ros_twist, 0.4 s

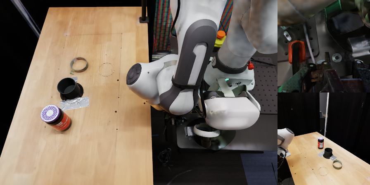R 163 201 17, -59 5 -80, 8 100 0, 32. Camera 326 463 725, 4 -45 -89, -100 -7 -1

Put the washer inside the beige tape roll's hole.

twist: {linear: {x: -0.003, y: 0.000, z: -0.003}, angular: {x: 0.00, y: 0.00, z: 0.00}}
gripper: {position: 0.032}
